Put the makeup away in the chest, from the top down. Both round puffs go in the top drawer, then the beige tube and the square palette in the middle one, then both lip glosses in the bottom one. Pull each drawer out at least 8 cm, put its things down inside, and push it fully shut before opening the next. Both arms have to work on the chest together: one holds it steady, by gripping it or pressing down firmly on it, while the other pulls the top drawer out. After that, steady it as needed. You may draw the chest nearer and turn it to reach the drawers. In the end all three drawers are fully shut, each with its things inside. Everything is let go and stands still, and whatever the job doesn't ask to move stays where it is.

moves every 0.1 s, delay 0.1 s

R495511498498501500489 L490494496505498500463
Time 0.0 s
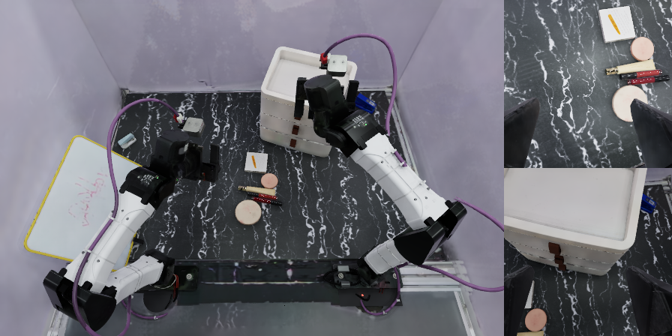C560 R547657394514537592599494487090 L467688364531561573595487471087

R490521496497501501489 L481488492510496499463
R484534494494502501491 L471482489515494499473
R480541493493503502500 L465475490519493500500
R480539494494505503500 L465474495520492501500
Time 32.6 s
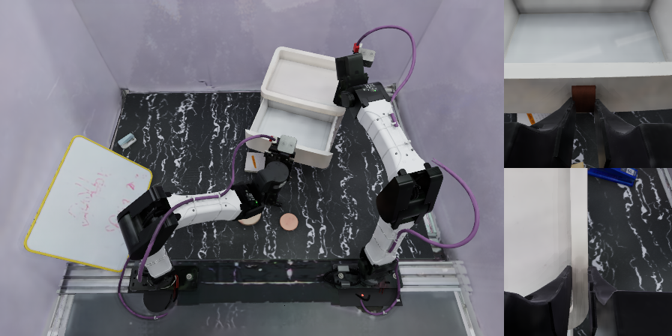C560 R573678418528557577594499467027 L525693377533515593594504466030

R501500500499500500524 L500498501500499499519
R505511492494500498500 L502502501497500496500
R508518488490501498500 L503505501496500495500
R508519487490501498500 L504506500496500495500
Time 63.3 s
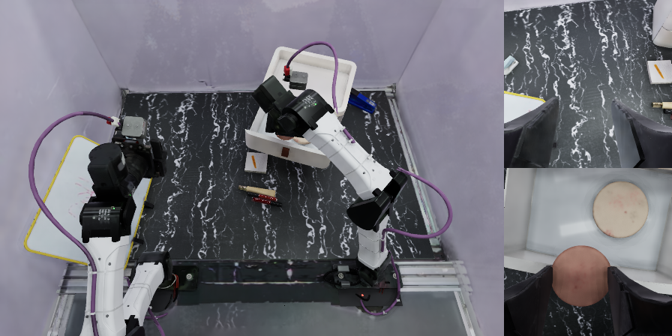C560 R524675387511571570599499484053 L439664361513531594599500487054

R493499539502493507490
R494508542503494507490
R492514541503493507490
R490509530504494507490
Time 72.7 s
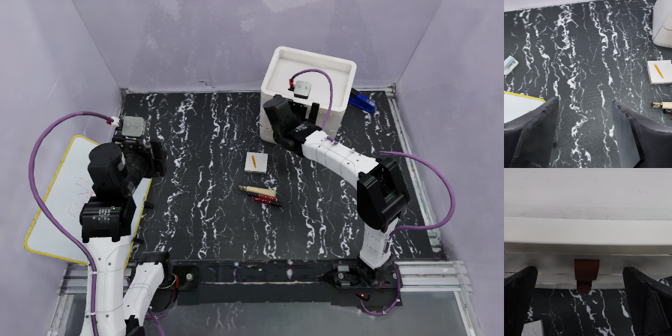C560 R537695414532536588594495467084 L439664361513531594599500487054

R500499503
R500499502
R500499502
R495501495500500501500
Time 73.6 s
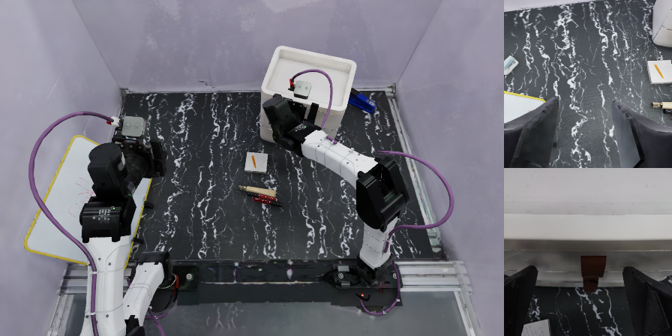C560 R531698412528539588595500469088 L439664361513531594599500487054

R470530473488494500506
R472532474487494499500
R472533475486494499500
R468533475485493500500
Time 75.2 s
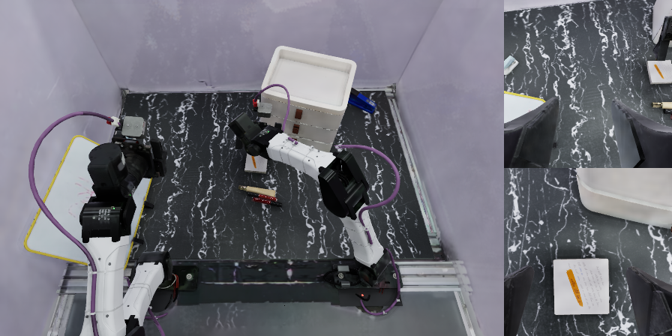C560 R505723405509566574599501487091 L439664361513531594599500487054

R491512479493497496500
R492511479493497496500
R495510479494498496500
R497508479494498496500
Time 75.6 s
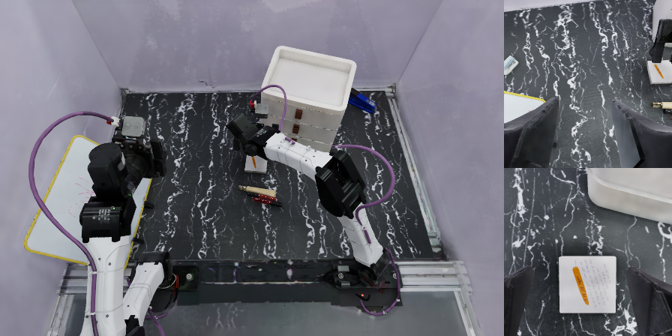C560 R503724405508568573599501489091 L439664361513531594599500487054

R498506480495498496500
R498505480496499496500
R499505480496499495500
R499505481496499495500
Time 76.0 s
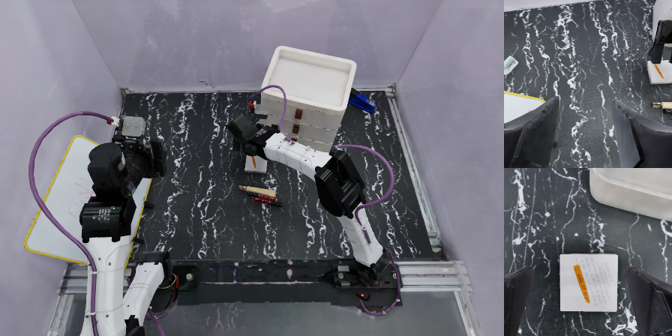C560 R503725404507569572599501489091 L439664361513531594599500487054

R500505483496499495500
R502503488498500496500
R505501495
R505499500
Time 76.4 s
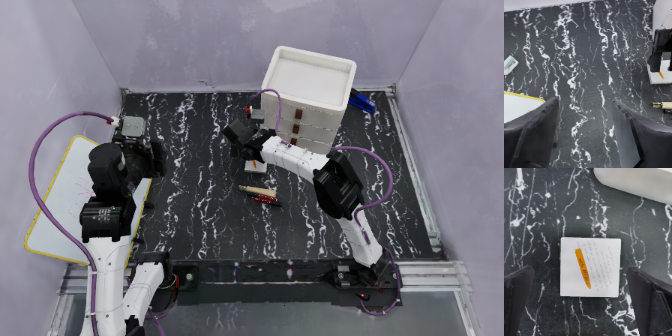C560 R502726399508571570600497491091 L439664361513531594599500487054

R505498502
R504498502
R502498502
R502498502
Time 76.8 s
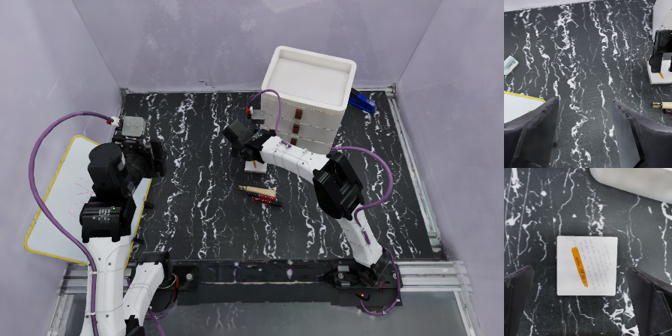C560 R502726399510571570599496490091 L439664361513531594599500487054

R501498502
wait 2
R502508499
R504517498
R505525497
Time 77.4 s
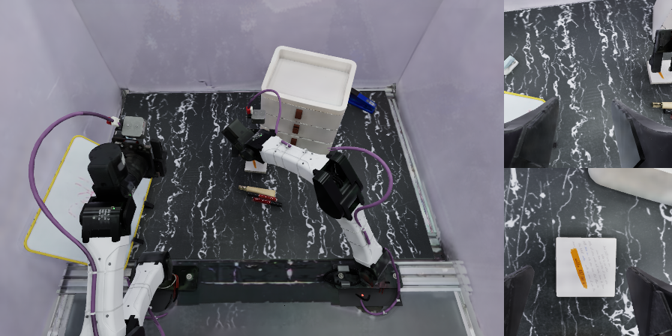C560 R503728399510571570599496490091 L439664361513531594599500487054

R503525498
R499518501
R497510503502500503500
R498512502
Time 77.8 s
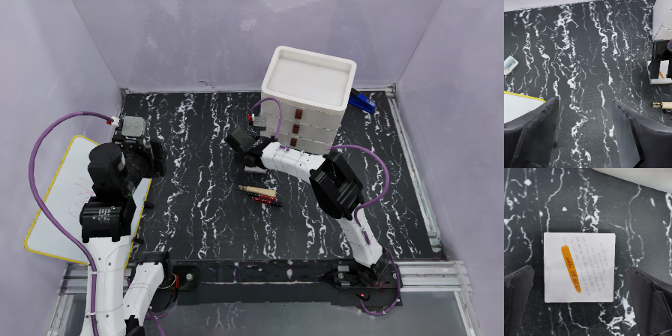C560 R504734398510571570599496490091 L439664361513531594599500487054

R499513501
R500516500
R501518499
R501520499
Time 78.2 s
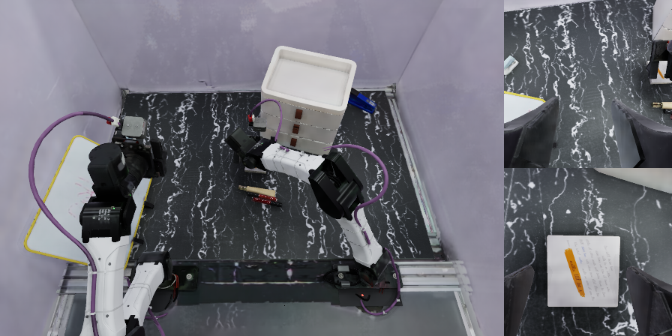C560 R503735399509570571599498490091 L439664361513531594599500487054

R502522498
R502521499
R502519498
R502517498
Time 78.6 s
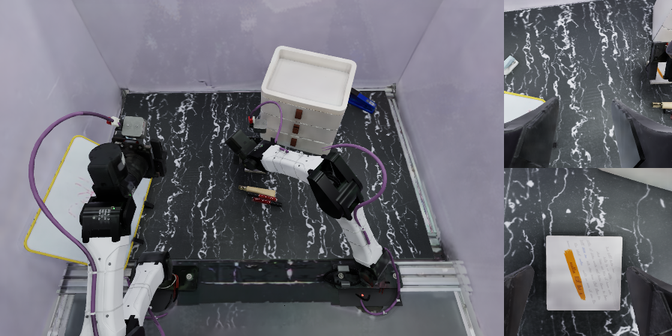C560 R503737399509570571599498490091 L439664361513531594599500487054

R502515498
R502515498
R502515498
R502514497
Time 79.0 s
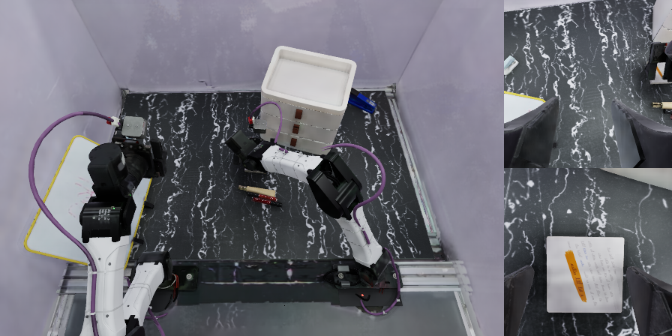C560 R503739399509570571599497490091 L439664361513531594599500487054

R502510498
R500503499
hold
hold
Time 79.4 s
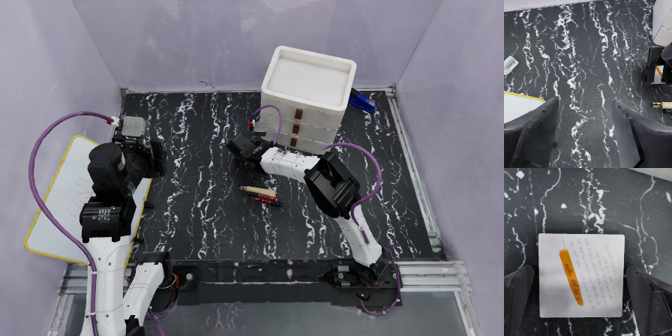C560 R504741398510570570599497490091 L439664361513531594599500487054

R500492500
R500484500
R500472500
R500460500
R499460500
R497463502
R498469501
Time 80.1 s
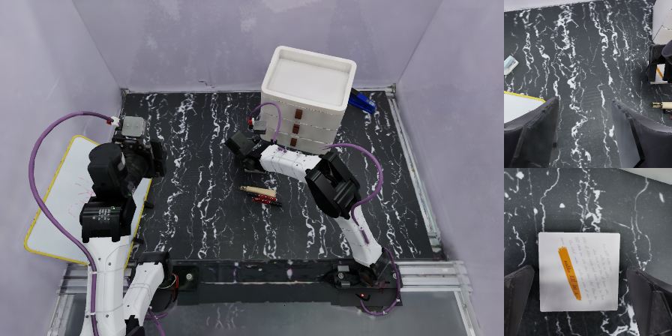C560 R504738398511572569599494490091 L439664361513531594599500487054

R498471502502499503500
R497470503503499504500
R496470503503499504500
R495471504503499504500
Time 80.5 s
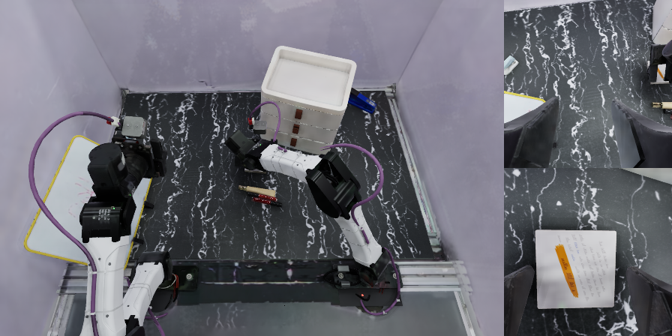C560 R505736397511572569599494490091 L439664361513531594599500487054

R495477504503500504500
R497488502
hold
R502508498
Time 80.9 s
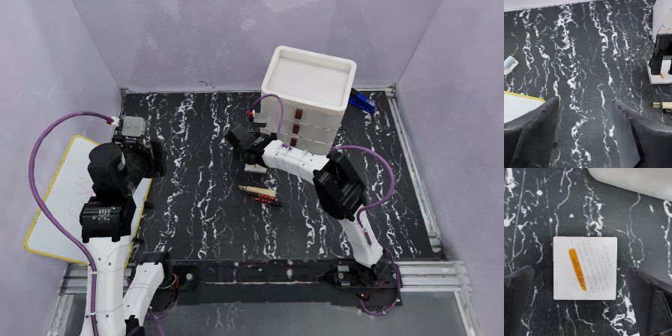C560 R503729399509570571599498490091 L439664361513531594599500487054

R502508499
R501508499
R501508499
R501508499
R501507499
R501507499
R502507499
R502507499
R502507499
R502507499
R502507499
R501506500
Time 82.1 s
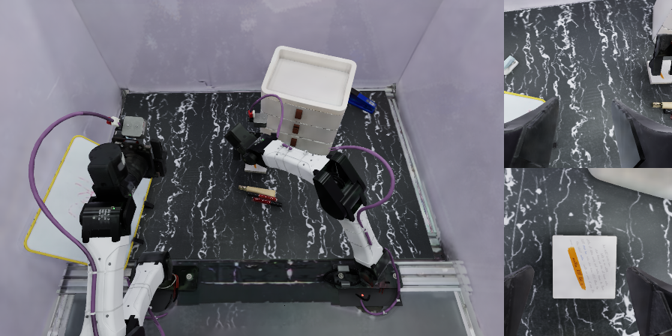C560 R503730398509570571599498490091 L439664361513531594599500487054

R501505500
R500503500
hold
R499499501
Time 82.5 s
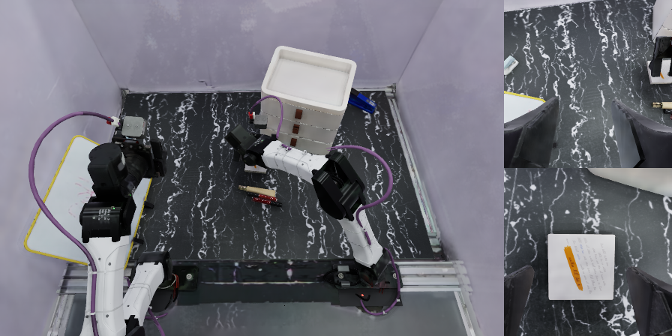C560 R504731398510571570599497490091 L439664361513531594599500487054

R499498501
R499506501
R499513501
R500518501
R500514501
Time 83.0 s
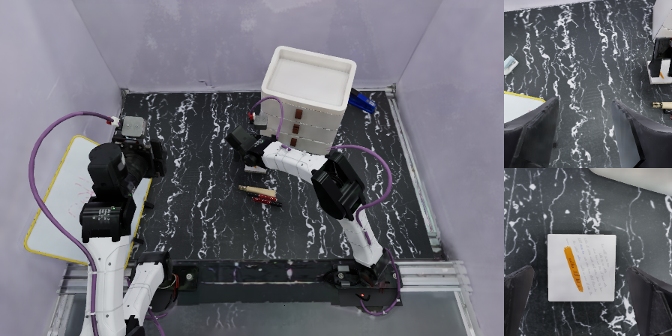C560 R504735398510571570599496490091 L439664361513531594599500487054

R499511502
R498507503
R498507503
R499510502
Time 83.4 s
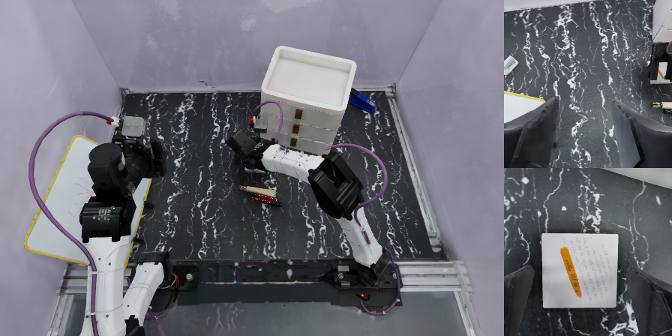C560 R504737398510571570599497489091 L439664361513531594599500487054

R499511501
R499510501
R499507501
R499504501
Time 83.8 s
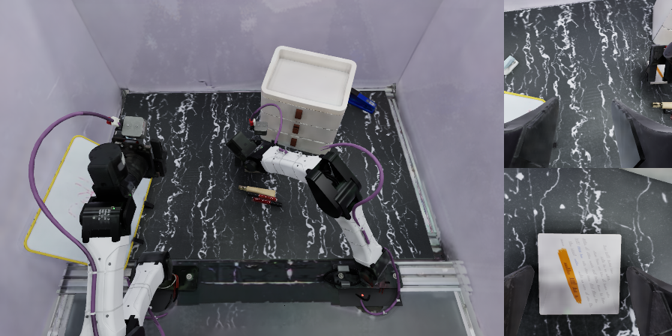C560 R504740398510571570599497489091 L439664361513531594599500487054

R499502501
hold
hold
hold
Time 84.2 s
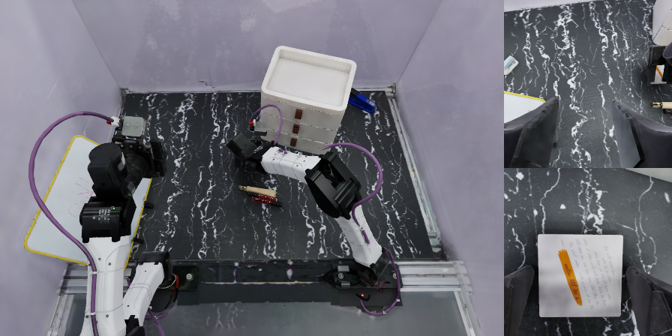C560 R504741398509570570599497489091 L439664361513531594599500487054

hold
R500502500
R500503500
R500502500500500499471
R500501500500500499471
R500501499499500499479
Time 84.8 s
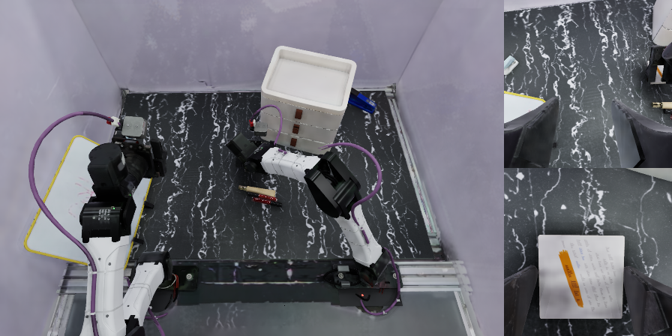C560 R504741399509570570599498489077 L439664361513531594599500487054

R500501499499500499486
R500500499500500499486
R500500500499500499486
R499489499
R498477498
R490466494500497500490
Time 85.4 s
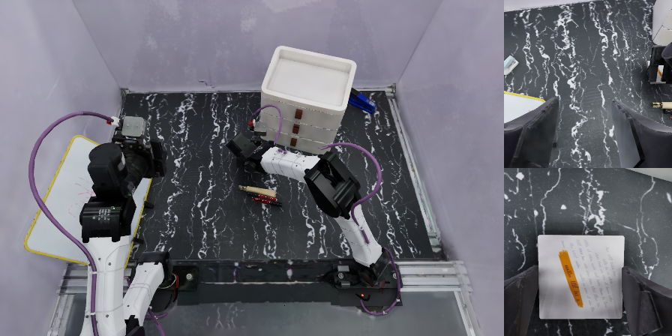C560 R504740398511571569599495489077 L439664361513531594599500487054

R481457491501495501490
R468457486502492502490
R457458480502490503490
R454464477502488503490
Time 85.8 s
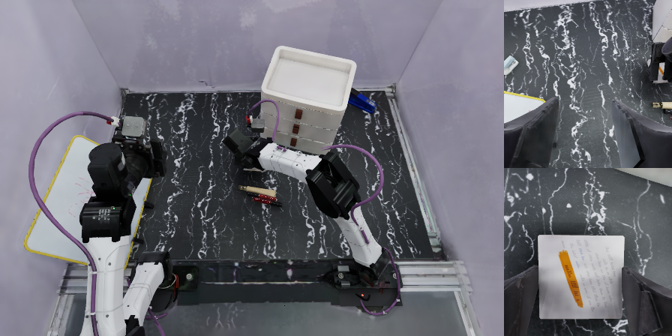C560 R499733396508572569600495493077 L439664361513531594599500487054

R454476475501488502490
R457487475500488501490
R457494476500488500490
R465494480500489500490
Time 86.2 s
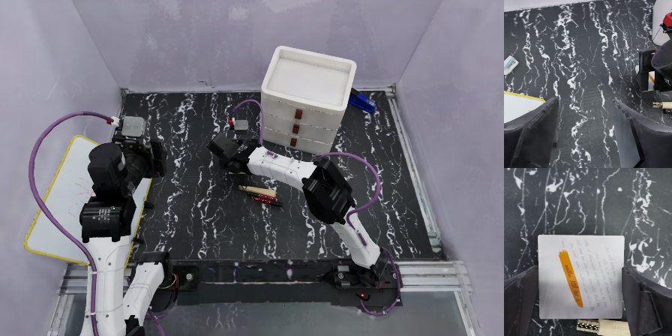C560 R487731389500572570600496504077 L439664361513531594599500487054

R463496480501489501490
R462498481502489502490
R459501481502489503490
R464499484502490503490
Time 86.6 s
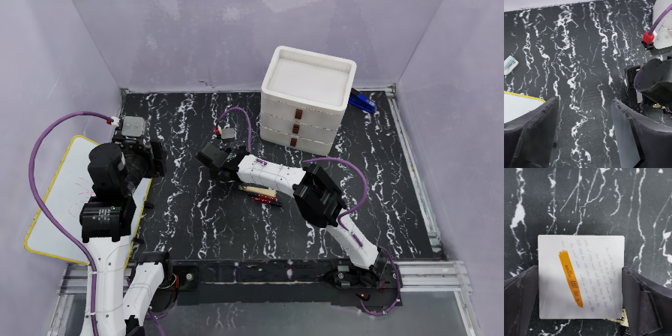C560 R479735383496573568599493513077 L439664361513531594599500487054

R465499486503491504490
R468495491504492506490
R469493493504493507490
R470493493504494507490
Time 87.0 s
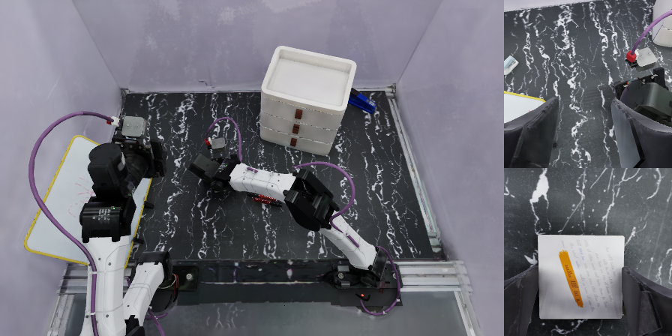C560 R473740379492573567598493520077 L439664361513531594599500487054

R472492493504494506490
R474493494503494505490
R477494493502495505490
R479496493502495504490
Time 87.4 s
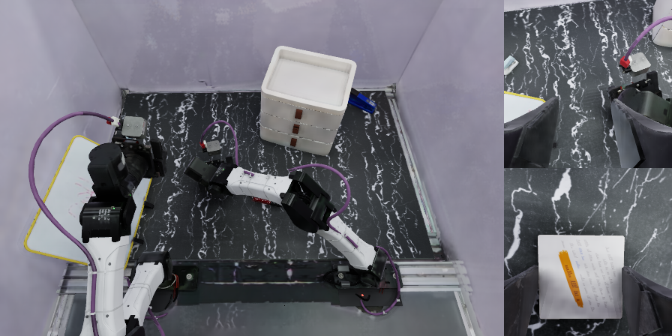C560 R469741378489572569597495522077 L439664361513531594599500487054

R481498492501495503490
R481499491501494503490
R482499491501495502490
R485499491500495502490
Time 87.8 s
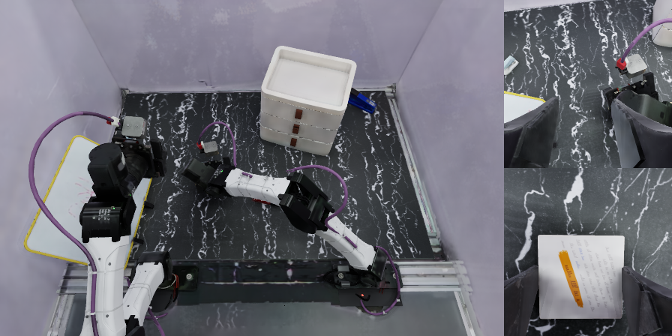C560 R466741378487571569597496523077 L439664361513531594599500487054

R487499491500496502490
R489499492500496501490
R490499492500496501490
R490499492500496501490
R490499492500496501490
R491499492500496501490
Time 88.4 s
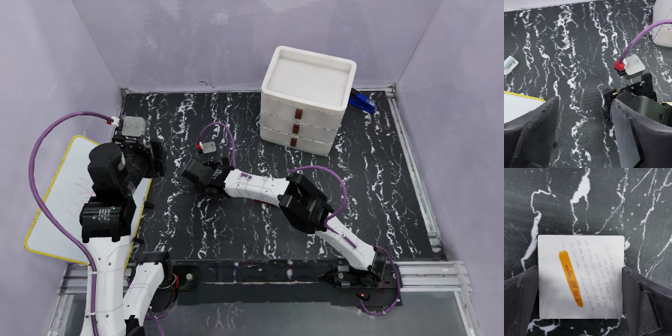C560 R465741377485571569597496525077 L439664361513531594599500487054

R493499494
R496499497
hold
R502499503
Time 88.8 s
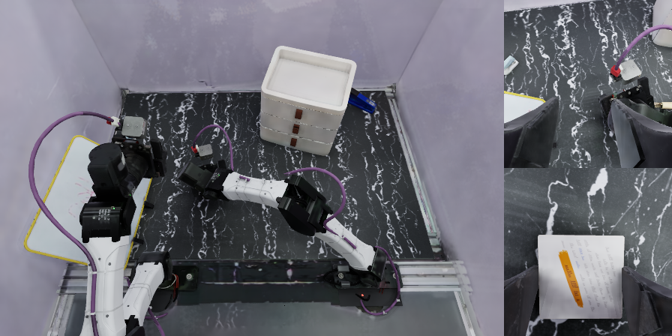C560 R463741375483571568596497528077 L439664361513531594599500487054

R502498503
R502499502
R502499502
R502499502
R502499502
R501499501
hold
R500499500500501500514
R501499501500501500514
R501499501500501500512
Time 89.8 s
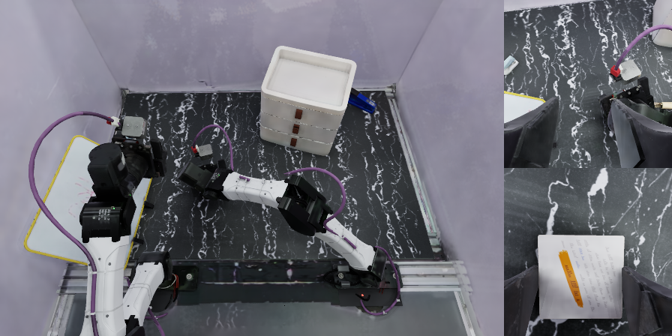C560 R463741375483571569596497528090 L439664361513531594599500487054

hold
hold
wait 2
R501487500
R501476500
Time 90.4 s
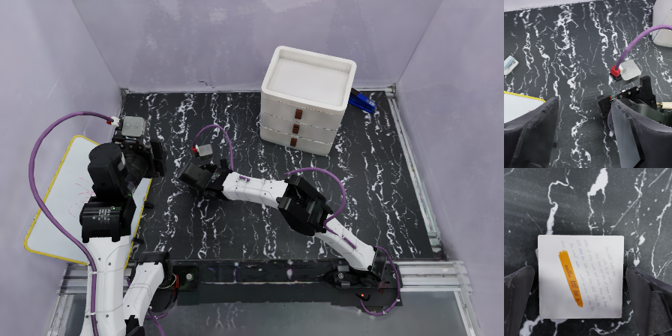C560 R463740375483571568596496528090 L439664361513531594599500487054

R507465503502502501500
R513458506503504502500
R526459510506507503464
R537452515509510505464
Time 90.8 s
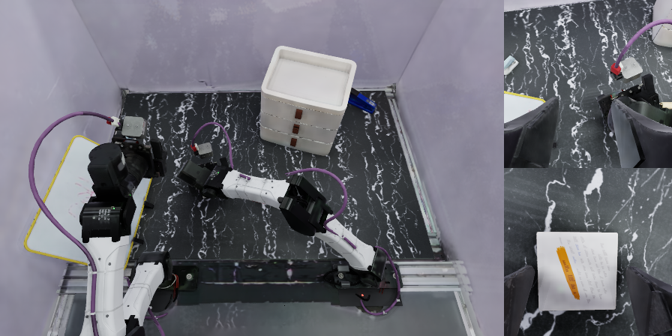C560 R467738374486573567596493527068 L439664361513531594599500487054

R540449519511511506475
R540450525514513508500
R539455527516513508500
R543464525516514507500
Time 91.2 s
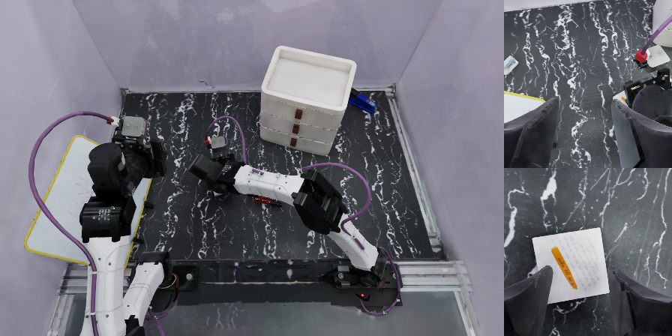C560 R480730379492568573598492517054 L439664361513531594599500487054

R533468520514512507500
R532467522514512507500
R534465522515512507500
R543466523516513507500
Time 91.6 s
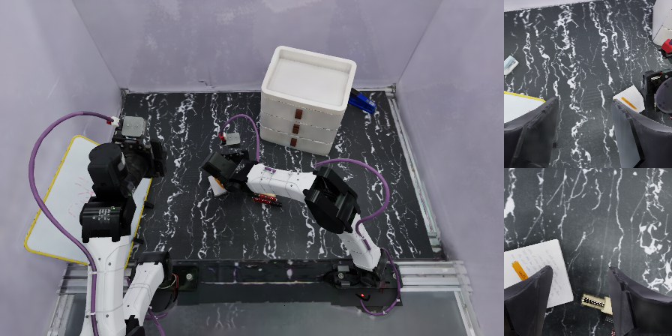C560 R488729382498563578599492510054 L439664361513531594599500487054

R536467520514512506500
R536466522515512506500
R536467522516512506500
R545471520516513504500
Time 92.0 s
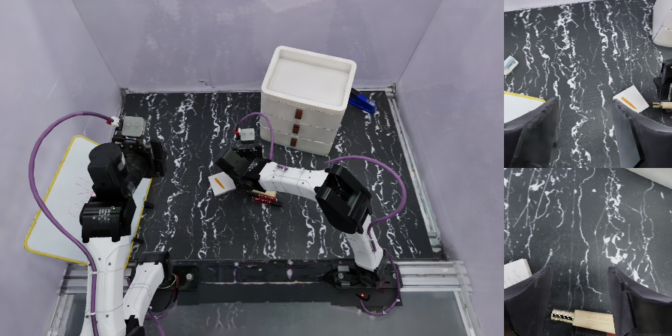C560 R500726387505556583600493498054 L439664361513531594599500487054

R538472518514511504500
R537469520515511504500
R538469520516511503500
R547471521516513502500
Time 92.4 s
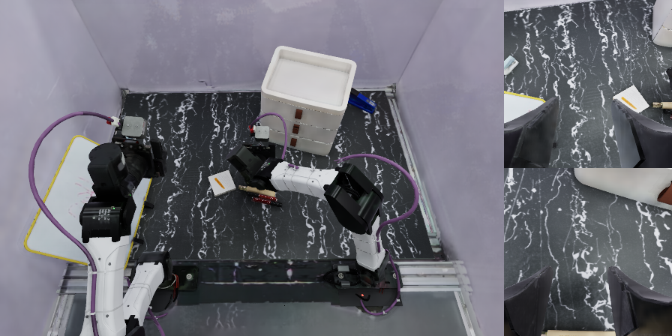C560 R511723391513549586599494489054 L439664361513531594599500487054

R539472518514511502500
R539471520514511502500
R539471521514510501500
R545472522515511500500
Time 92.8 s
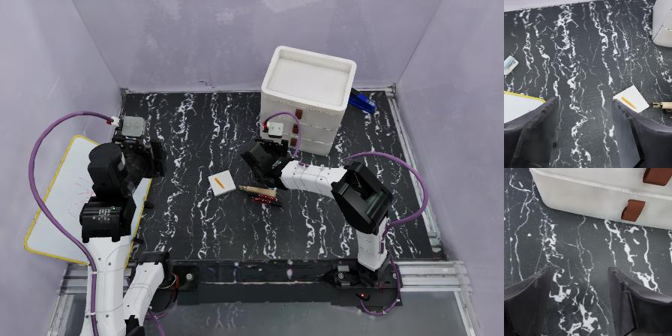C560 R521721397521542588598494480054 L439664361513531594599500487054

R538474518513510500500
R532474519512509501500
R526474519511507501500
R526477519510506501500
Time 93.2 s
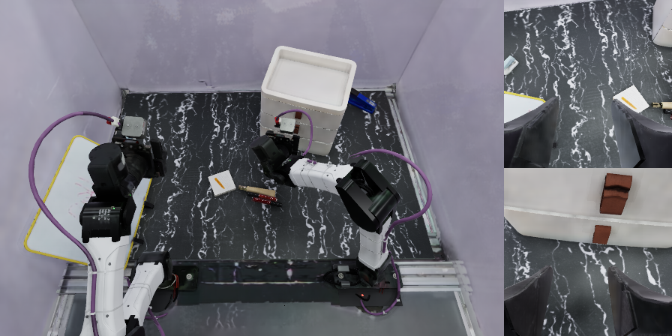C560 R529719403527536589596495473054 L439664361513531594599500487054

R527480518509507500500
R521483512508505500500
R515485510507504500500
R513487509505503500500
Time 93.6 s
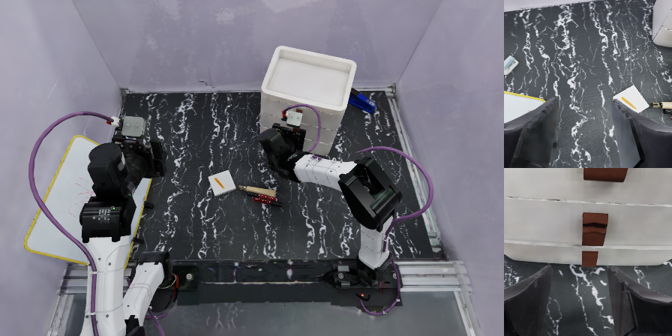C560 R533717407530533590595496470054 L439664361513531594599500487054

R514489509504503500500
R513491510504503500500
R510491510504502500500
R508491511504501501500
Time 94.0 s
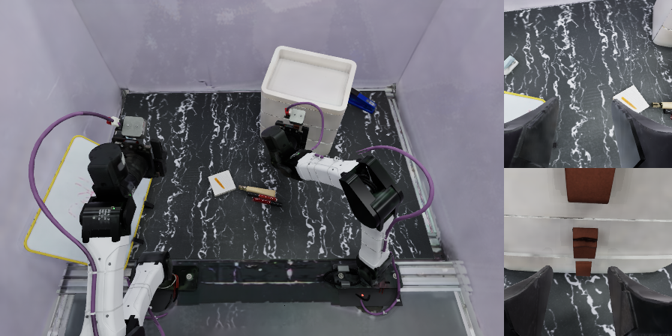C560 R536716409532532589595495468054 L439664361513531594599500487054

R507492511504501501500
R505493510504501501500
R502494508503500501500
R500494506503500501500
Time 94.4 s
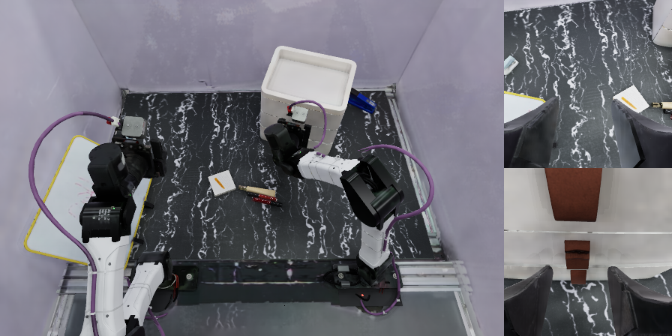C560 R538716410533531589594495467054 L439664361513531594599500487054

R500493505503500501500
R500492505503500502500
R500492505503500502500
R500493505503500502500
